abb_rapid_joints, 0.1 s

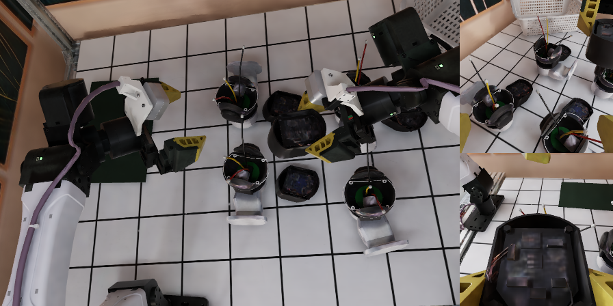R joints 28 100 89 -50 -61 -56, 281 9 246, -21 88 -42, 98 21 -4, 60. L joints 8 67 60 -39 56 40, 298 205 263, 49 -77 -41, -84 -54 2, 91. Camera -10 -20 877, 36 22 -91, 8 -98 -20
T_ROB_R: MoveAbsJ [28.5,100.4,88.6,-49.7,-61.4,-55.7], vmax, fine, tool0;
T_ROB_R: g_MoveTo 60.3;
T_ROB_L: MoveAbsJ [8.3,67.0,59.5,-39.5,56.2,39.9], vmax, fine, tool0;
T_ROB_L: g_MoveTo 91.4;

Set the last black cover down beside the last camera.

T_ROB_R: MoveAbsJ [23.8,94.0,79.1,-45.7,-66.7,-58.0], vmax, fine, tool0;
T_ROB_R: g_MoveTo 42.3;
T_ROB_L: MoveAbsJ [7.7,65.8,58.3,-36.7,53.3,37.2], vmax, fine, tool0;
T_ROB_L: g_MoveTo 92.3;
